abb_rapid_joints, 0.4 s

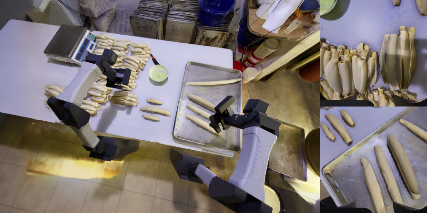R joints -18 87 84 -76 -30 -66, 283 -345 192, 31 42 -85, 78 -63 -2, 74. L joints -5 118 113 -75 4 85, 430 299 148, 16 -9 -98, -99 -1 -16, 74. Camera 113 -75 794, 30 7 -95, 21 -98 -1
T_ROB_R: MoveAbsJ [-18.1,86.7,84.4,-76.4,-29.7,-66.0], vmax, fine, tool0;
T_ROB_R: g_MoveTo 73.9;
T_ROB_L: MoveAbsJ [-4.9,117.7,112.8,-75.5,4.1,84.6], vmax, fine, tool0;
T_ROB_L: g_MoveTo 73.8;

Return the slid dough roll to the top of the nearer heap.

T_ROB_R: g_MoveTo 74.0;
T_ROB_L: MoveAbsJ [-6.6,112.2,108.1,-74.9,0.8,82.0], vmax, fine, tool0;
T_ROB_L: g_MoveTo 73.6;
